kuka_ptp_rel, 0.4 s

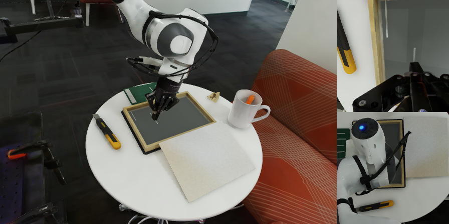R joints 2 40 8 -102 -7 122 100, 551 88 48, -35 -6 -94, 94 3 -35, 1. Camera 326 -390 551, 37 64 -67, 90 -43 9

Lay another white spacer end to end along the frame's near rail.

PTP_REL {A1 -1.72, A2 0.82, A3 -1.30, A4 0.44, A5 0.20, A6 -2.83, A7 -2.52}
GRIP(0.0)
